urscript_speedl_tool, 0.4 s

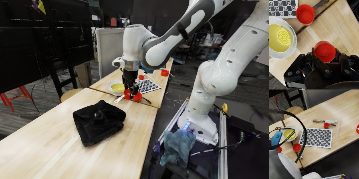R -6 348 514, -1 99 11, 51 10 -86, 62. Camera 474, 4 52 85, 100 -8 0

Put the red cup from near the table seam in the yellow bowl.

speedl(in_tool([0.026, -0.266, 0.009, -0.19, -0.33, 0.46]), a=5)
rq_move(194)
